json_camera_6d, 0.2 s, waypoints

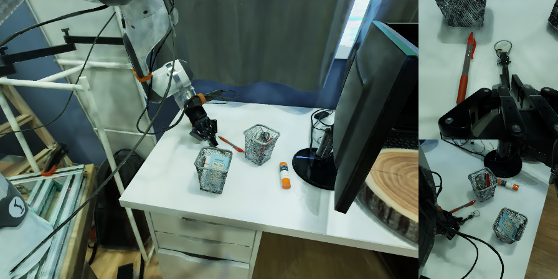R 16 17 818, 50 87 -2, -70 39 -60, 14. Camera 500, 0 -82 -57
{"arm": {"position": [0.016, 0.017, 0.818], "rotation": [0.509, -0.309, -0.803, -0.700, 0.395, -0.595], "gripper": 0.014}}

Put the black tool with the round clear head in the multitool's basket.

{"arm": {"position": [0.017, 0.021, 0.821], "rotation": [0.502, -0.295, -0.813, -0.706, 0.404, -0.582], "gripper": 0.000}}
